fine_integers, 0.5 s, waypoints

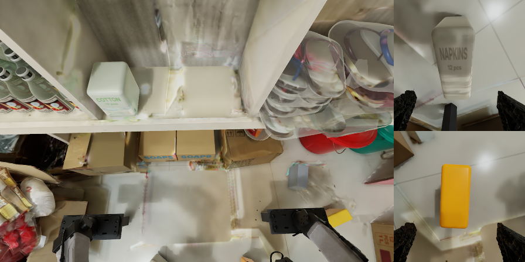R -203 -233 207, -34 9 -94, 25 97 1, 93. L -227 137 182, 11 14 -98, -78 62 0, 94. Camera 51 6 1038, 40 -2 -92, -3 -100 1
-20266,-23326,20690,-3474,-27662,-750,9330,-22743,13656,18211,-12907,26832,1192,9372

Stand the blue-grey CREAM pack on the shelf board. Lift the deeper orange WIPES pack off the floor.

-19232,-24205,19612,-3625,-28165,-408,9376,-22745,13652,18213,-12907,26833,1191,9400
